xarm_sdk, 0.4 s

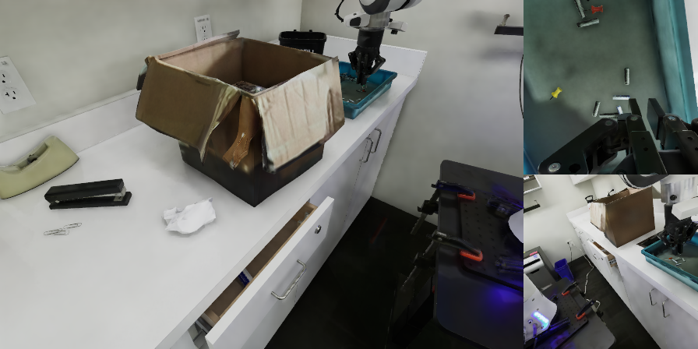R 509 -355 83, -4 -1 -100, -88 47 3, 15. Camera 398 623 439, 35 -68 -64, -89 -45 -1
arm.set_servo_cartesian([509.2, -355.0, 83.2, 178.2, -1.3, -117.9])
arm.set_gripper_position(140)

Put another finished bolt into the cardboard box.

arm.set_servo_cartesian([509.5, -363.0, 34.0, 179.8, 0.4, -115.8])
arm.set_gripper_position(139)
